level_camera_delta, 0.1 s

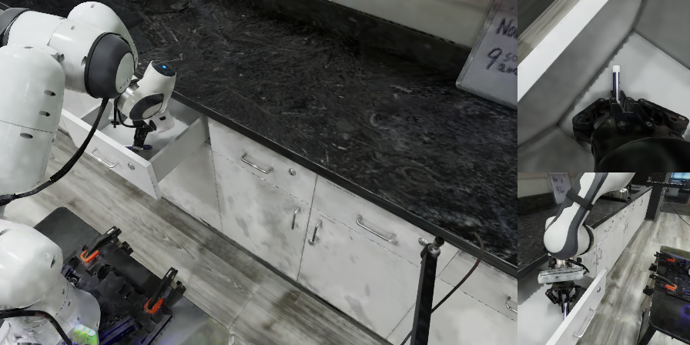R -402 941 879, -43 90 0, -2 -1 100, 16. Camera 790, 0 77 63, 100 0 0

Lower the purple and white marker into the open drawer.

R501501502500499499524
